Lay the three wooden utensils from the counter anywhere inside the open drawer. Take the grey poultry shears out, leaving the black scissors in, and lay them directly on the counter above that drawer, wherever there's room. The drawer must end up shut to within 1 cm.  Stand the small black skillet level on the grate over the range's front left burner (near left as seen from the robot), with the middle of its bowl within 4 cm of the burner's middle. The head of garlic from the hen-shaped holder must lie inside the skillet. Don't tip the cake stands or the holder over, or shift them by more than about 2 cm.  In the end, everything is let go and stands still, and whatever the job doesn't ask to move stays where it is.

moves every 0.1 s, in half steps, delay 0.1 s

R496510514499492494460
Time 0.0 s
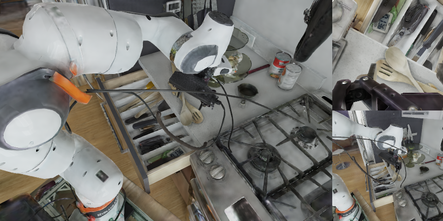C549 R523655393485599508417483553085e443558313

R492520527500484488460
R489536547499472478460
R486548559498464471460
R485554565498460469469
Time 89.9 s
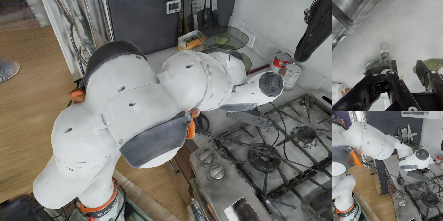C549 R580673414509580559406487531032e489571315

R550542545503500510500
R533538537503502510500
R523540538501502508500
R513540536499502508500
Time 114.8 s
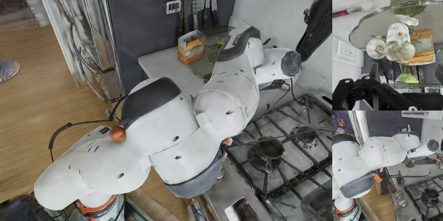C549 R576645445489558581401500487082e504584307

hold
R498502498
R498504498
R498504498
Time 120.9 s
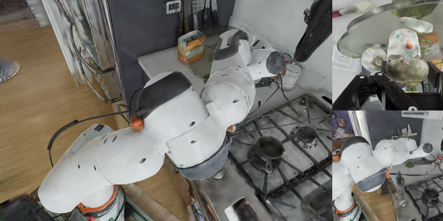C549 R575654458490558581401500488057e509588316

R500448456
R499460451
R496474457
R494486469
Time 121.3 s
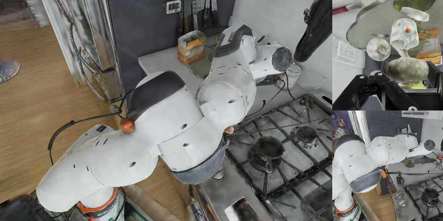C549 R576648453491558581401501489057e507586313

R491492479
R490492484
R492490485
R492488483
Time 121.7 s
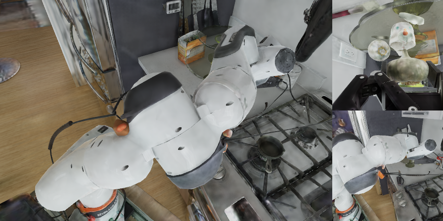C549 R577647449492559580401500489057e505584311

R494488487
R493490491
R492492497
R492494499
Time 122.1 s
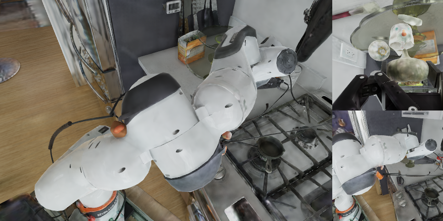C549 R577646447492559580401500489057e504584310

R492494499
R494492499
R496492499
R498494500
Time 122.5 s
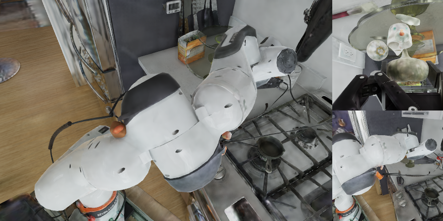C549 R576646447490559580401500489057e504584309

hold
hold
hold
hold
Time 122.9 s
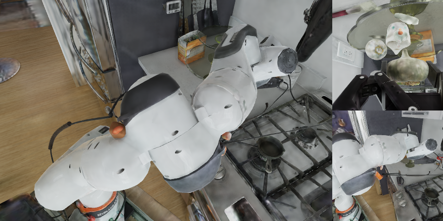C549 R575645447490559580401500487057e504583309

R508502473496502499490
R516506444490506501490
R514506443490506501490
R514510429488506500490
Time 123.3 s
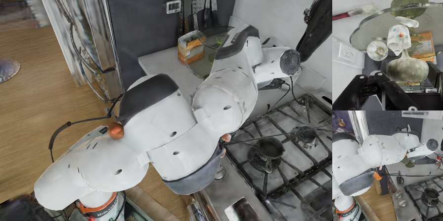C549 R578645442491560579401500488057e502582307

R511514421484508500490
R511518411482510501490
R506516432484508500490
R506518430482508499490
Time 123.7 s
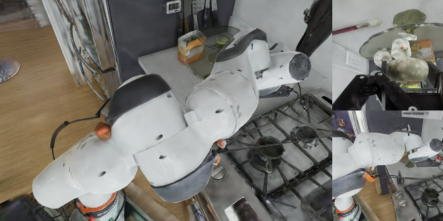C549 R581646430493564576400499491057e498579304

R506522426480510501490
R510524415478512501490
R509520435482510501490
R510522429482512501490e471482492
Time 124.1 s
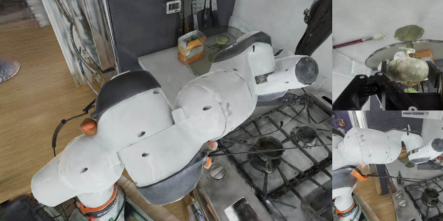C549 R583648419495569572400499494057e493576302

R513524425480512501490
R516528413478512501490
R511522433482510501490
R514524431480512501490
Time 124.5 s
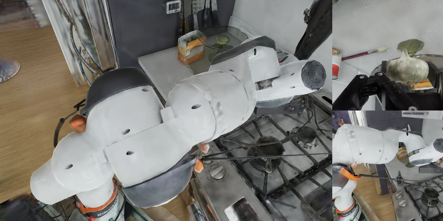C549 R585650410497574568400498497057e490574301

R516528428478514501490
R520532414473516502490
R518528432478512501490
R521530426478514501490
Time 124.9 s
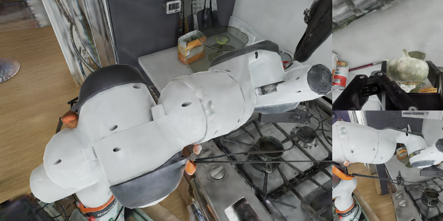C549 R587652400499578562400498501057e487572301

R523534422476514501490
R527538411474516500490
R522532430478514501490
R522530428478514501490
